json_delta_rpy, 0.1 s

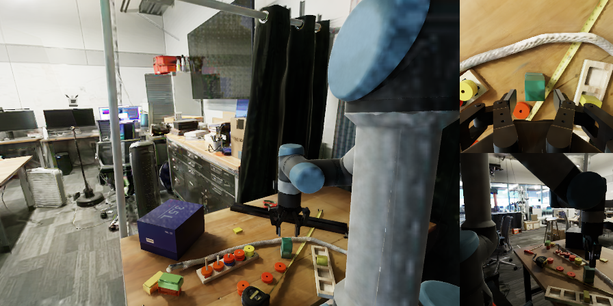R 408 -181 96, 1 -1 -100, -76 -65 0, 49. Camera 54 429 552, 70 -67 -25, -70 -71 -2

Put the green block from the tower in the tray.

{"arm": {"position": {"x": 0.0, "y": 0.0, "z": -5.5}}}
